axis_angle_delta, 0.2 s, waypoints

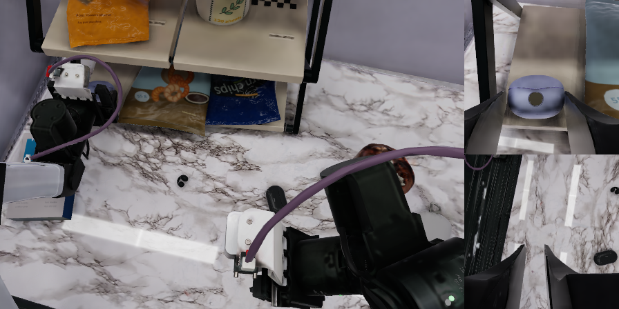R 209 -25 275, -19 76 -62, 98 20 -5, 21. L 522 394 61, 97 17 -18, 17 -99 1, 63. Camera 156 -5 777, 38 10 -92, 25 -97 0

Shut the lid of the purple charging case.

right rotation: -0.63 0.78 -0.02 0.1; gripper: 2.0
left position: 0.1 -0.5 -0.5; rotation: 0.30 0.33 -0.89 1.6; gripper: 2.2
